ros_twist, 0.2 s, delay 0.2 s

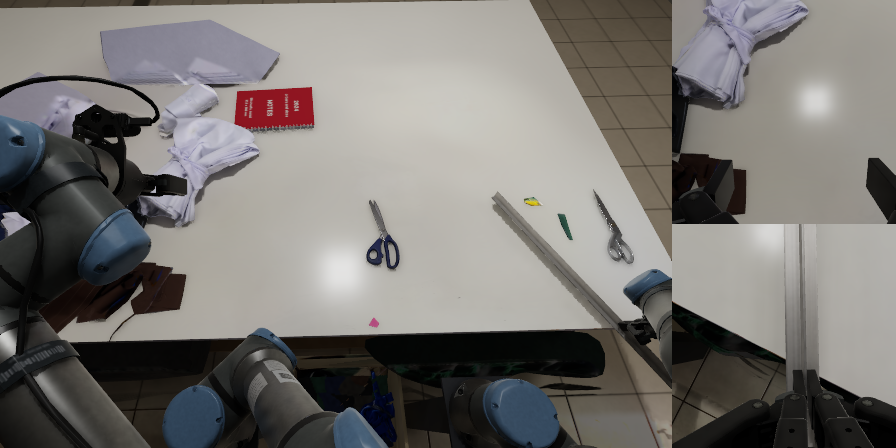R 184 -696 60, 24 13 -96, 47 -88 0, 4. L 376 364 415, 47 -2 -88, -1 -100 1, 88. Camera -4 41 949, 49 -1 -87, -3 -100 0

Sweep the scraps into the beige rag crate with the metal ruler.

right_twist: {linear: {x: -0.188, y: -0.081, z: -0.005}, angular: {x: 0.00, y: -0.01, z: -0.63}}
right_gripper: {position: 0.000}
left_twist: {linear: {x: 0.000, y: 0.000, z: 0.000}, angular: {x: 0.00, y: 0.00, z: 0.00}}
left_gripper: {position: 0.088}
